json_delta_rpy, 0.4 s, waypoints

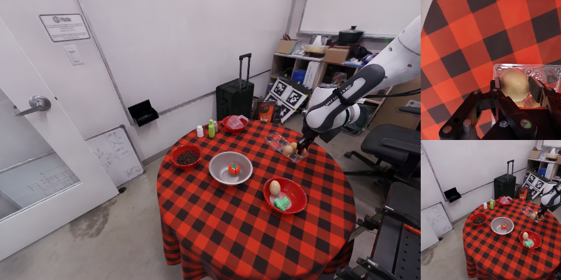R 513 -312 44, 0 0 -100, 14 99 0, 43. Camera 359 437 644, 59 -51 -63, -68 -73 -5

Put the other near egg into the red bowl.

{"arm": {"position": {"x": -6.0, "y": 4.1, "z": 34.9}, "rotation": {"roll": 0.1, "pitch": 0.0, "yaw": -0.5}, "grip": 0.03}}
